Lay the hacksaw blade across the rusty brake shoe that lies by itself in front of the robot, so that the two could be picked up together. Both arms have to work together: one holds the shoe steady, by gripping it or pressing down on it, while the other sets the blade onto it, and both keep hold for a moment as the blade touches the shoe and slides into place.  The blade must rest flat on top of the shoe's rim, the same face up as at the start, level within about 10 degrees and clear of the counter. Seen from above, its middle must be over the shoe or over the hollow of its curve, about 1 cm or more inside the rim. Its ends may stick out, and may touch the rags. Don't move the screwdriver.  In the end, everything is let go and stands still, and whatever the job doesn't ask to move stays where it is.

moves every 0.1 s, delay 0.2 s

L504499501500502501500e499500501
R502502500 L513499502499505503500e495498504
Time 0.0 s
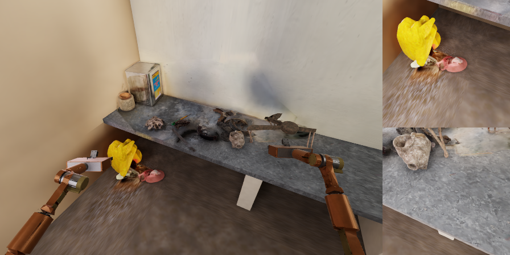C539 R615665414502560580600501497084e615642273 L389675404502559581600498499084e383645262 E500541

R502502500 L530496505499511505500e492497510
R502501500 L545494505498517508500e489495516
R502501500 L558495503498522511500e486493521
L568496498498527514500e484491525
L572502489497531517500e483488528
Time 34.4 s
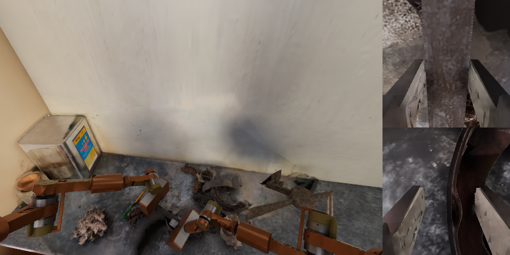C539 R482729337458587526552500585019e586637287 L460725363500600502447501415023e397617318 E500541

R500500499500500500495 L499503497500499500490
L499502498
hold
hold
hold
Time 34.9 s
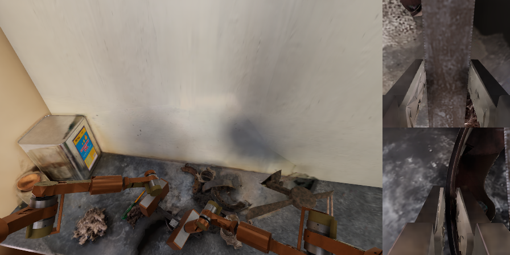C539 R482729337458587526552500585005e586637287 L460725362500600501448501415023e397618318 E500541

hold
L500501499
L499502499
L499502498
L499502498
L499502499
L500502499
L500502499
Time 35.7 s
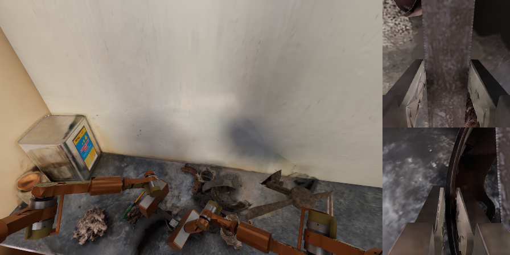C539 R482729337458587526552500585005e586637287 L460726361500600501448501414023e396618317 E500541

L500502500
L500503500
L500503500
L500502500
L500502500
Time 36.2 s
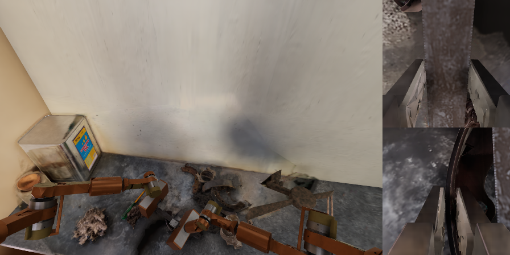C539 R482729337458587526552500585005e586637287 L459727361499600501448501414023e396618317 E500541

L500503499
L501502499
L500500500
hold
L500500500
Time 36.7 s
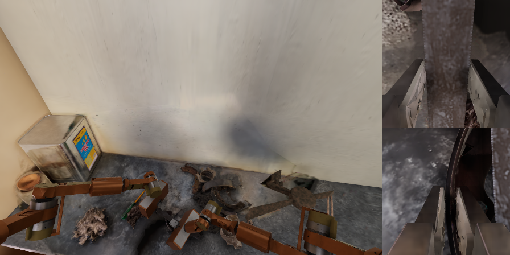C539 R482729337458587526552500585005e586637287 L459728361499600502448501415023e397619317 E500541

hold
L502500498
L503500498
L503500498
L504501498
L504501498
L504501497
L502500498
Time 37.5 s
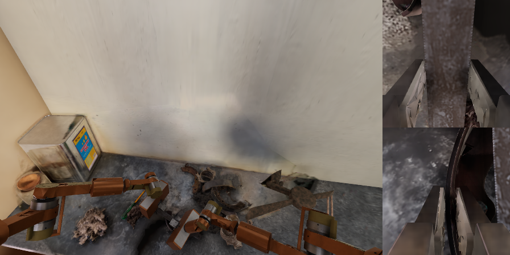C539 R482729337458587526552500585005e586637287 L460728361499600502448501415023e398619317 E500541

hold
hold
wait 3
R500500500500500500514 L500500500500500500518
R500500500500500500512 L500500500500500500518
L501500499500500500511
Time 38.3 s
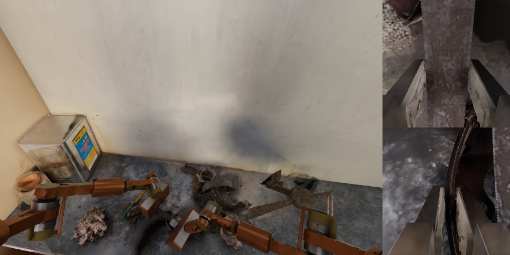C539 R482729337458587526552500585009e586637287 L461728360499600502448501414027e398619317 E500541

hold
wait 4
R500492500 L500493500
R500485500 L500485500
R503473499 L496473502
R506463498 L493463505
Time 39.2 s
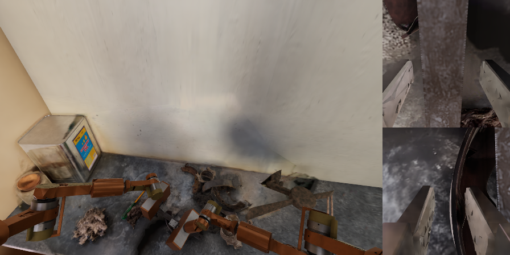C539 R481727337457587525551500586017e587637287 L462726359500600501448501414041e397618317 E500541

R509456496 L490455507
R512453494 L488451508
R515456494 L486455510
R515460493 L485460510
R512472495 L488471507
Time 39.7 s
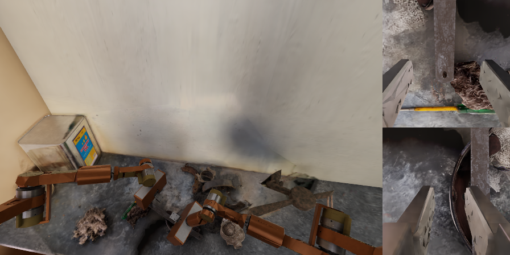C539 R485705334457587525551500586017e596637289 L458705362500600501448501415041e386612323 E500541

R508482497 L492481505
R504492498 L497491503
R501498500 L499498501
hold
hold
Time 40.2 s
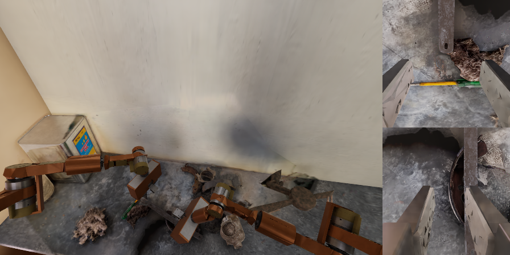C539 R489694332457587525551500586017e601637290 L454694365500600502448501415041e380607326 E500541

hold
hold
hold
hold
hold
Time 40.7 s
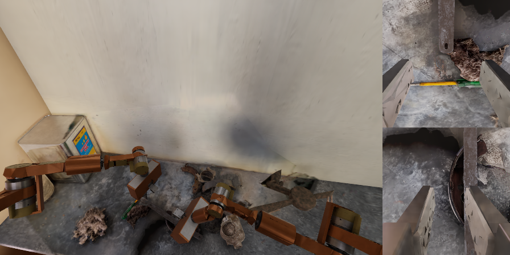C539 R489694332457587525551500586017e601637290 L454694365500600502448501415041e380607326 E500541

hold
hold
hold
hold
hold
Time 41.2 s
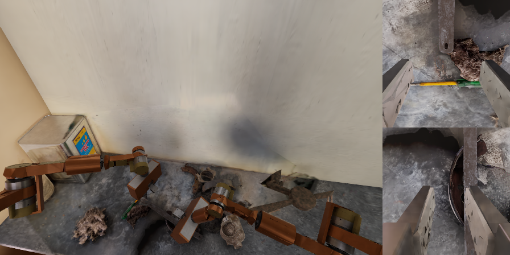C539 R489694332457587525551500586017e602637290 L454694365500600502448501415041e380607326 E500541

hold
hold
